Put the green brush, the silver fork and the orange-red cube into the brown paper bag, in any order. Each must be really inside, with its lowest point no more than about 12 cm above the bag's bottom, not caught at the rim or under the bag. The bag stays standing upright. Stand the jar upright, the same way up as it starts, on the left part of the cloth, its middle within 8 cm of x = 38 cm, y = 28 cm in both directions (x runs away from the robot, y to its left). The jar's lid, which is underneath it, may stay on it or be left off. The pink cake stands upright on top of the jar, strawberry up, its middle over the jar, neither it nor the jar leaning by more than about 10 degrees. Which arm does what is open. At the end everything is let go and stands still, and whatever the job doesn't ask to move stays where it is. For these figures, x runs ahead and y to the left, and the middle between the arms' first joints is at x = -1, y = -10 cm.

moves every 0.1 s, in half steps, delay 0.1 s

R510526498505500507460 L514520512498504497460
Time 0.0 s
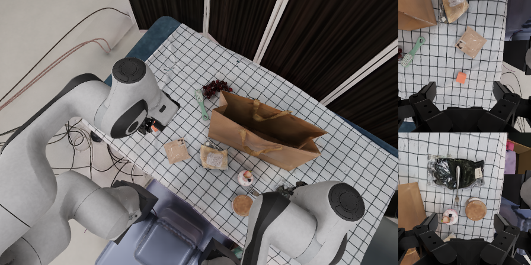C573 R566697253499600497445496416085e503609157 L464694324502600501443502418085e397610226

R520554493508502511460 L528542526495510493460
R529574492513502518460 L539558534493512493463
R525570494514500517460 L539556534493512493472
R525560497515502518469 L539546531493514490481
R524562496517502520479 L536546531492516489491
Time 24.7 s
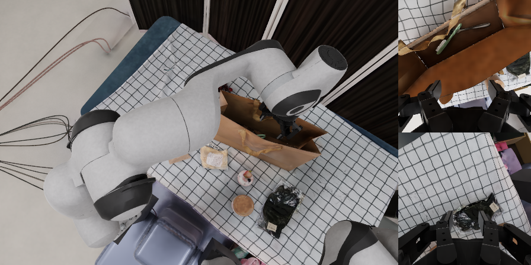C573 R607699230499600500410499455040e512605165 L559687313489598485562495422070e456614275

L497496441503502498500
L497506436505504497500
L493520431505504497500
L488528438505504497500
L485536447505506497500
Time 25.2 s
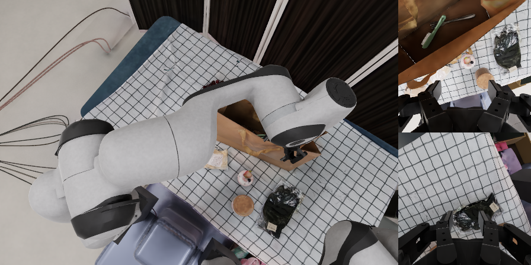C573 R607699230499600500410499455040e512605165 L559687295491599488559496419070e451610268

L483540451507506495500
L483544451507506495500
L481548455507506495500
L480550458505506497500
L480550461507506495500
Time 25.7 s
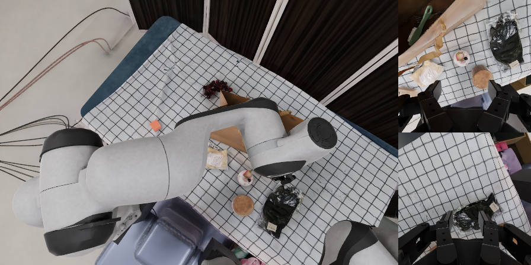C573 R607699230499600500410499455040e512605165 L555699282494600492554497416070e444607262

L480550461507506495500
L478550462507506495500
L479552463505506497500
L480554465505506497500
L477554464504504495500
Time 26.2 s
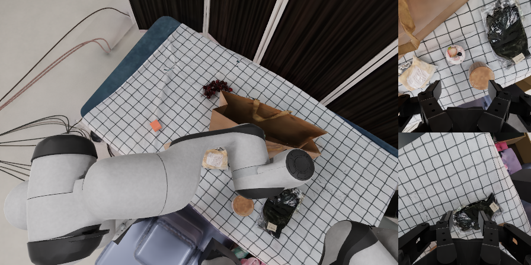C573 R607699230499600500410499455040e512605165 L550712272497600497549499413070e441605259

L477554464505504494500
L479554466505504497500
L480554465505504497500
L481554467
L479556466
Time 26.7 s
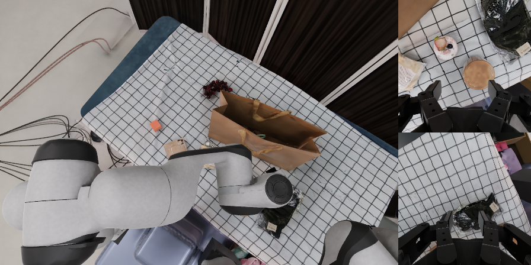C573 R607699230499600500410499455040e512605165 L544726263500600500545500411070e441605257

L480556465
L484552467
L491532480
L491526484
L493524483
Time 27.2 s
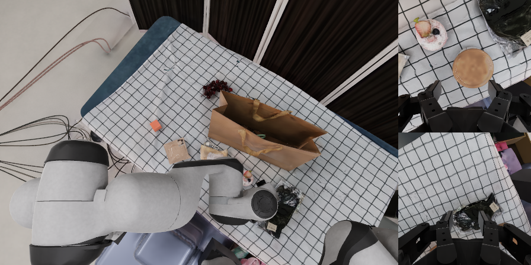C573 R607699230499600500410499455040e512605165 L540738255500600500545500411070e444606257

L489530478
L493526483
L494516492
L496514491
L496514491
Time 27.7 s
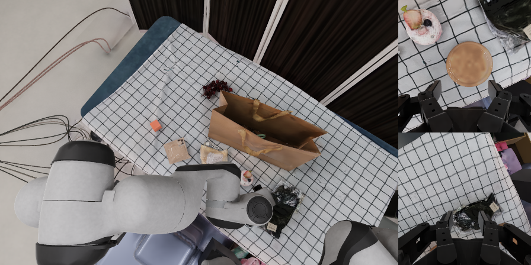C573 R607699230499600500410499455040e512605165 L538743251500600500545500411070e447607257

L498510494
L498510494
L497510492
L496514491
L498508494
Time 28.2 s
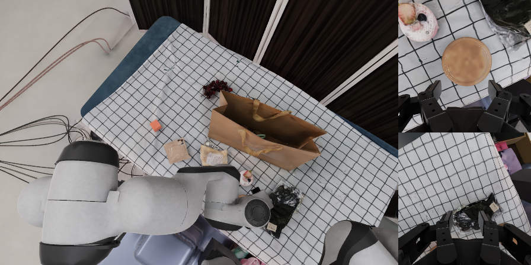C573 R607699230499600500410499455040e512605165 L537746250500600500545500411070e448608257

hold
hold
hold
hold
hold
hold
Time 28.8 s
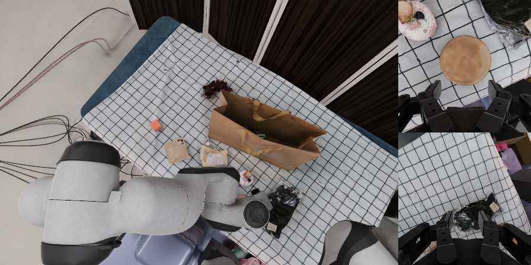C573 R607699230499600500410499455040e512605165 L537747249501600500545500411070e449608257

hold
L501524502498500501515
L503542500498500501515
L506544501500500500512
L508532501
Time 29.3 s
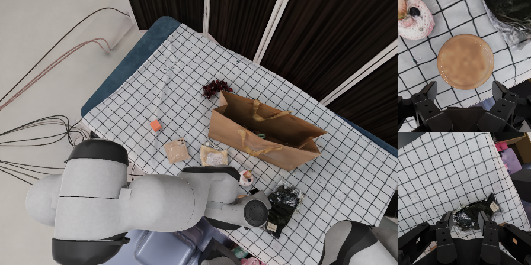C573 R607699230499600500410499455040e512605165 L536752249500600500545500411084e452610258

L508520501
L508522501
L507522503
L504514502
L507508503
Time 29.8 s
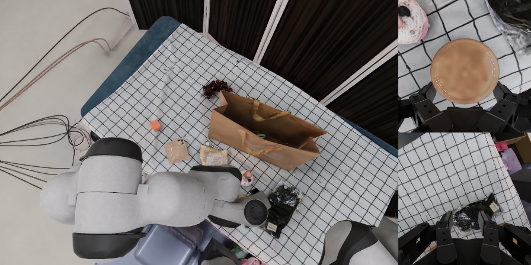C573 R607699230499600500410499455040e512605165 L538758249500600500545500411085e458613260

L512506506
L516506508
L512506506
L504504502
hold
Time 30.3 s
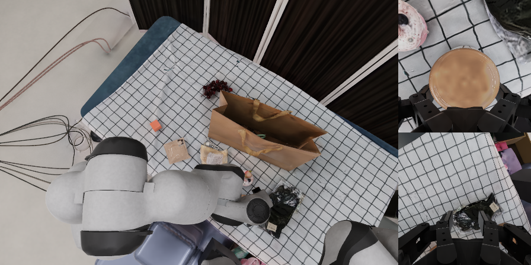C573 R607699230499600500410499455040e512605165 L540759250500600500546500411085e460614261

hold
hold
R500500500500498500540 L500500500500500500460
R500500500500498500540 L500500500500500500460
R500500500500500500540 L500500500500500500460
R500500500500500500533 L500500500500500500460
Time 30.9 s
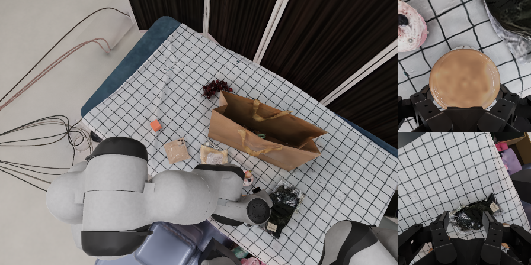C573 R607699230499600500411499455057e512605165 L541759250500600500545500411083e460614260

R500500500500500500524 L500470500500500500460
R500500500500500500515 L498442501
R500500500500500500506 L490422510
L478428518
R483516517 L467450530
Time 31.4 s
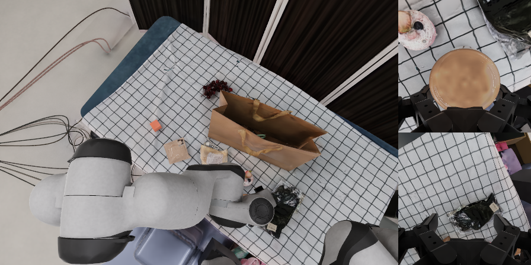C573 R607699230499600500411499455085e512605165 L540748252500600501545501411083e452609259

R466534531 L463458538
R452544543 L455464544
R454540539 L453468545
R456534538 L453476548
R454534539 L453480548
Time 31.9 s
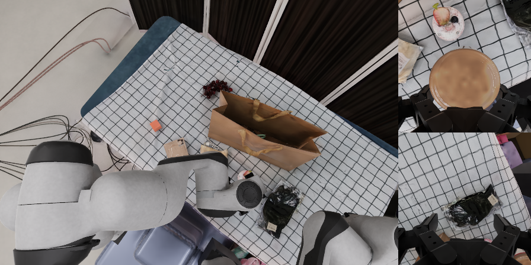C573 R598708238499600500411499455085e512605166 L529739263500600500545500411083e437604256

R454536542 L451484549
R456534541 L451484549
R454534542 L451486549
R454532542 L451488549
R454534542 L451490549
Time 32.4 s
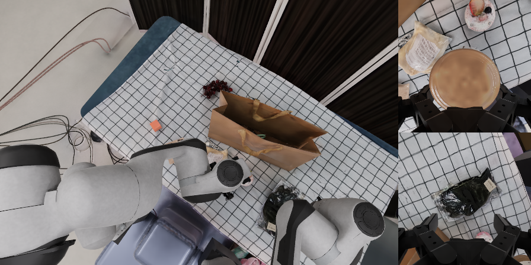C573 R586716248499600500411499455085e513604168 L517735276500600500545500411083e426602254

R456534541 L451490549
R454536542 L451490549
R454534542 L451492549
R456536541 L451494549
R456538541 L450494550
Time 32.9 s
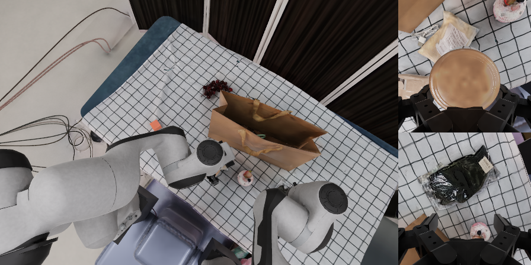C573 R574725259499600500411499455085e516603174 L505734288500600500546500411083e417602252

R456540541 L450494550
R456540541 L451494552
R457540540 L451496552
R457540540 L451498552
R457540540 L450498550
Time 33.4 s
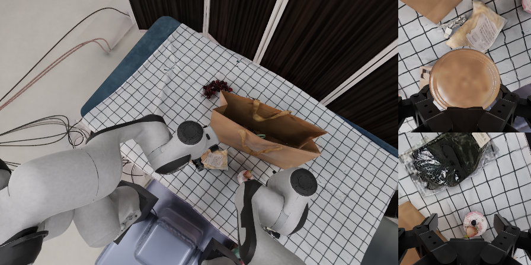C573 R562735269499600500411499455085e521602185 L492733301500600500546500411083e411602251

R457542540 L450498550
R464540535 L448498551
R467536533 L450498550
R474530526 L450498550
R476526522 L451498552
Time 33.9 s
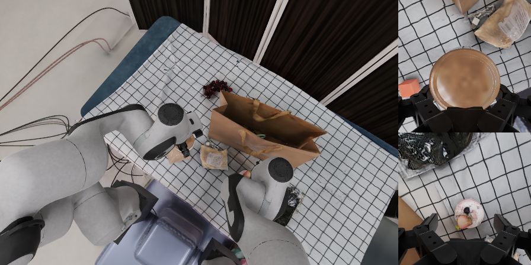C573 R553745277499600500411499455085e524603197 L479734314500600500546500411083e408603250

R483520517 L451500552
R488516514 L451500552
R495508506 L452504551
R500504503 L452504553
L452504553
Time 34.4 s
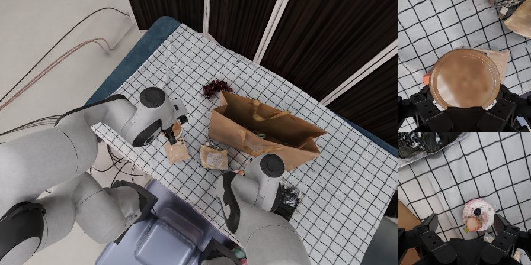C573 R549749280499600500411499455085e526604202 L466734327500600500546500411083e408602252

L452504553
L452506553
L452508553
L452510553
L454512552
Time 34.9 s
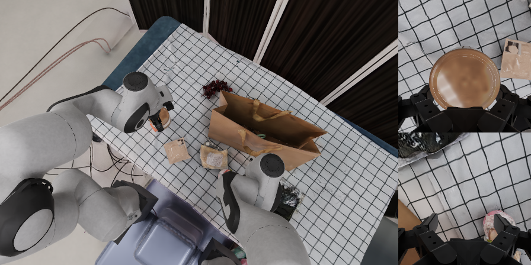C573 R549748280499600500411499455085e526604203 L453736340500600500546500411083e411602257

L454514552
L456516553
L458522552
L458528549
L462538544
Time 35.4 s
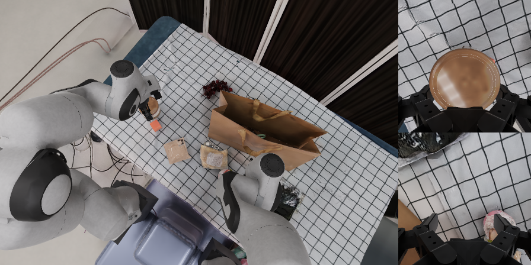C573 R549749280499600500411499455085e526604203 L441741352500600500546500411083e416603267

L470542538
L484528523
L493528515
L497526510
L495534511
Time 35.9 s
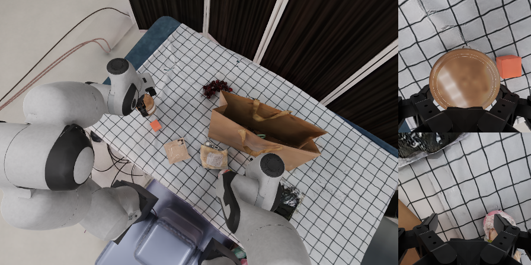C573 R549749280499600500411499455085e526604203 L435749359500600500545500411083e423605278

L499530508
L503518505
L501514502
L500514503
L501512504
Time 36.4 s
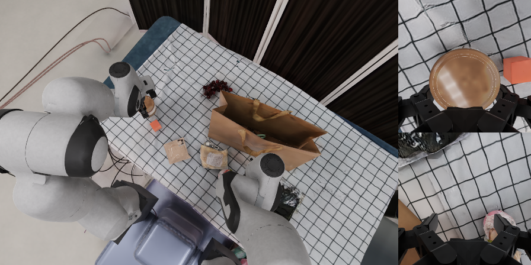C573 R549749280499600500411499455085e526604203 L435756359500600500545500411083e428608284

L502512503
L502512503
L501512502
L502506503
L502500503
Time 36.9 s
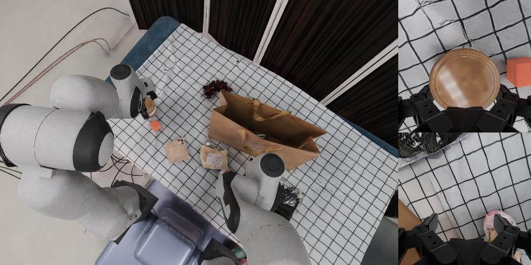C573 R549749280499600500411499455085e526604203 L434759359500600500545500411083e430609286

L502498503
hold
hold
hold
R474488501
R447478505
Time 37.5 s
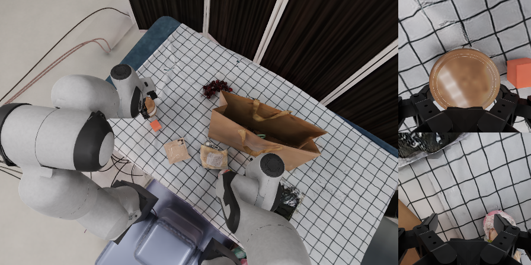C573 R549748281499600500411499455085e526604202 L435759360500600500545500411083e430609287

R426478503
R430490498
R442516497
R444528500
R460544502
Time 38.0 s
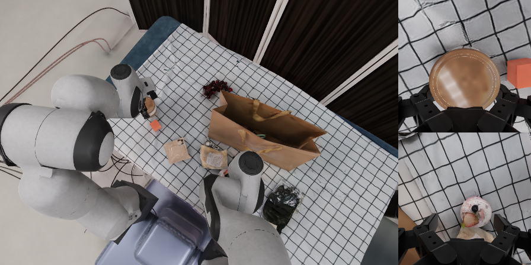C573 R533747281500600500411499455085e522603200 L435759360500600500545500411083e430609287

R478548501
R494542502
R497532502
R500522503
R503522500
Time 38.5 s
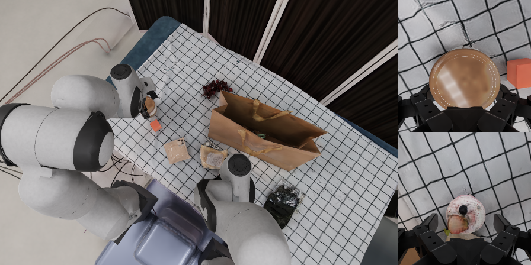C573 R528757282499600500411499455085e524606211 L435759360500600500545500411083e430609287

R502520499
R500514500
R500512500
R501512502
R501516502
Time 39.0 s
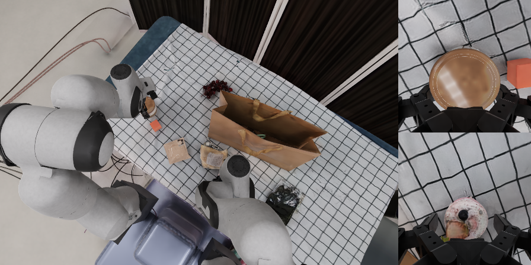C573 R528762282499600500411499455085e526608215 L435759360500600500545500411083e430609287

R501512502
R500504500
hold
hold
hold
R500498500500500500460 L500500500500500500514
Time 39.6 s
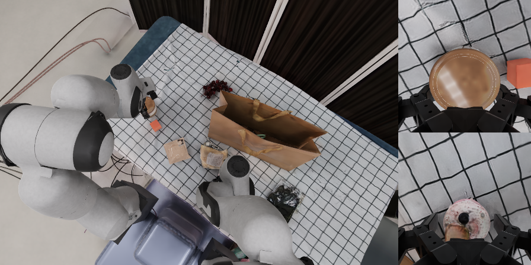C573 R528764282499600500411499455085e527609218 L435759360500600500545500411083e429609286

R500498500500500500460
R499498498500500500460 L489474495
R500498497500500500460 L480450489
R500498497500500500460 L460438484
R500500500500500500460 L451448483
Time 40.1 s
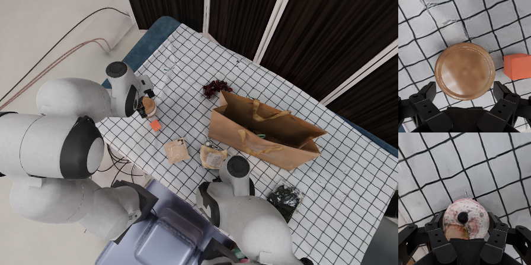C573 R528764282499600500411500455063e527608216 L432752359501600500545500411085e425606281

R500474503500500500460 L442462484
R498448501 L442464484
R482436515 L441462483
R467450526 L441464483
R455466537 L444464483
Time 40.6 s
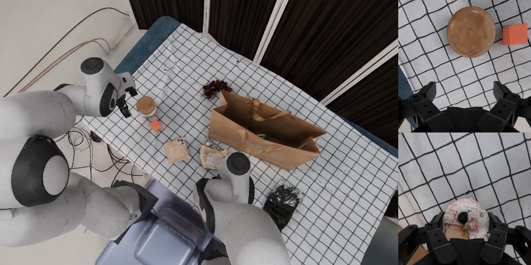C573 R526754284500600500411500455063e523605208 L418741355501600500546500411085e412603267

R457466540 L442464484
R459462539 L441464483
R456462538 L441464483
R456466538 L441464483
R456468538 L442464484
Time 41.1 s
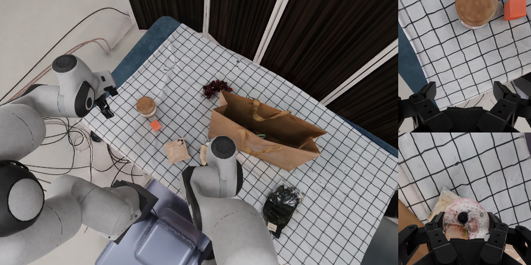C573 R514744294500600500411500455063e520605207 L403731351501600500546500411085e404603253

R454472539 L441464485
R454474542 L441464485
R455478544 L442464484
R455478544 L442464484
R453480545 L442464484
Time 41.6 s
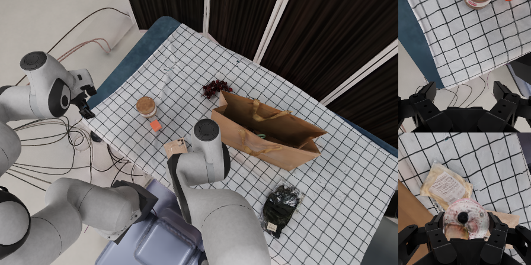C573 R502737304499600500411499455063e519606210 L388722347501600501546500411085e401605242

R452482546 L441464485
R453484548 L441464485
R455488547 L441464485
R453490548 L441464485
R450492547 L441464485
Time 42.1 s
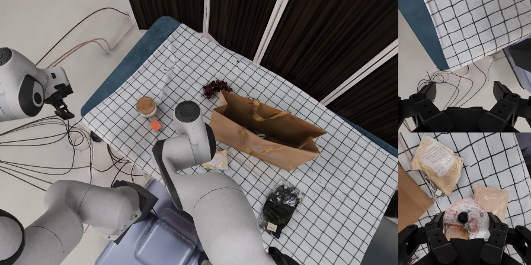C573 R489732315499600500411499455063e518609218 L373712343501600501546500411085e399607234

R450496547 L442464484
R453498548 L442466484
R454500549 L441466485
R451502549 L441466485
R450504550 L446468486
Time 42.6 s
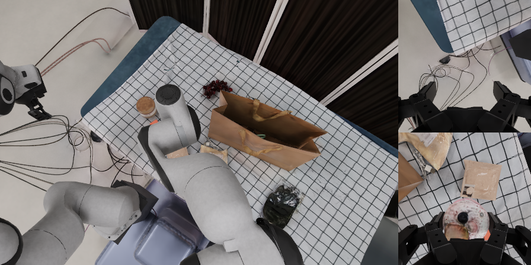C573 R476731327499600500411499455063e516615228 L358702339501600501545500411085e399608231

R451508549 L450470488
R455510551 L459476490
R454512549 L461480490
R452514551 L471486493
R451516549 L476490497
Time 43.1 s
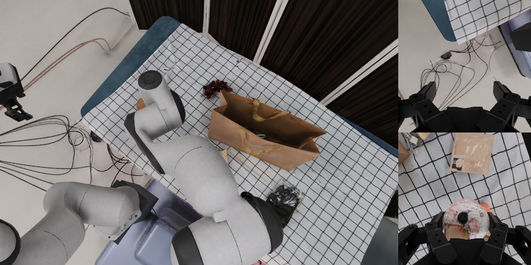C573 R463733339499600500411499455063e512624240 L347695336501600501545500411085e399608230

R454518549 L487496499
R454518549 L494502502
R454520549 L498504501
R454520549 L498504501
R457522550
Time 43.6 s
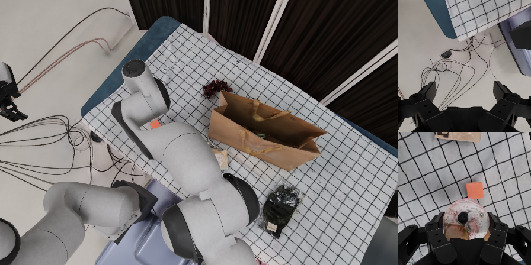C573 R449737350499600500411499455063e505637250 L345694336501600501545500411085e399608230

R461520545
R475514530
R481512525
R484510523
R483512524
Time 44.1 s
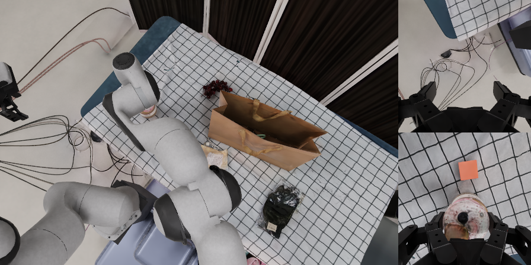C573 R441741358499600500411499455063e498650256 L345694336501600500545500411085e399608231

R487510516
R495510511
R502514506
R501520504
R499520506
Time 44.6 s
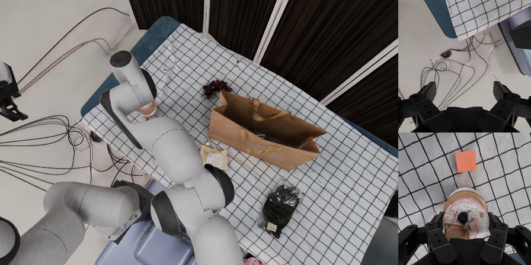C573 R438744361499600499411499455063e495656258 L345694336500600500545500411085e398608231

R500516507
R502516506
R502514506
R501508504
R502502503
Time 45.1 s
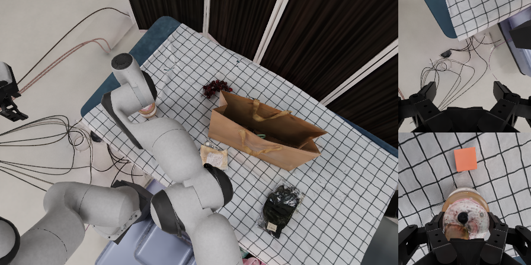C573 R438747361499600499411499455063e495659258 L345694336500600500545500411085e398608231

R502502503
R502504503
hold
hold
hold
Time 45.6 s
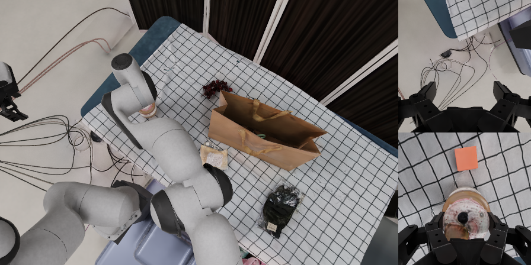C573 R438747361500600500411500455063e495659258 L345694336500600500545500411085e398608231

hold
R500500500500500500522
R500500500500500500522
R500500500500500500522
R500500500500500500515
R502464499500500500506
